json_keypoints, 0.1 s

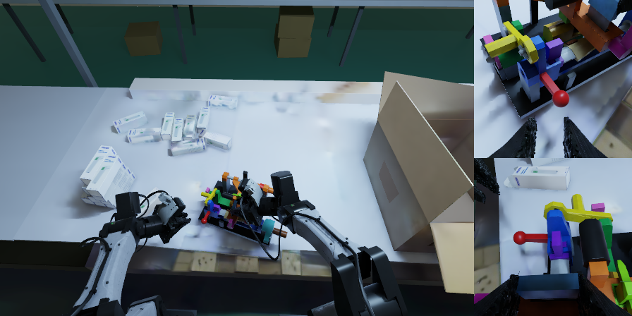R 315 15 157, 20 86 -47, 94 -31 -17, 41. L 272 175 148, 48 -67 -57, -78 -62 7, 22. Camera -53 -8 872, 62 3 -78, 4 -100 -1
{"right": {"points": [291.0, -88.5, 213.8, 285.9, 24.2, 162.7, 343.2, 5.4, 152.1]}, "left": {"points": [214.1, 255.0, 216.5, 255.7, 161.7, 150.0, 288.2, 187.8, 146.9]}}

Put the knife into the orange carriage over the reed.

{"right": {"points": [290.7, -88.4, 207.9, 305.2, 17.7, 152.9, 323.9, 11.5, 149.4]}, "left": {"points": [214.2, 255.2, 216.5, 255.7, 161.9, 150.0, 288.4, 188.0, 147.0]}}
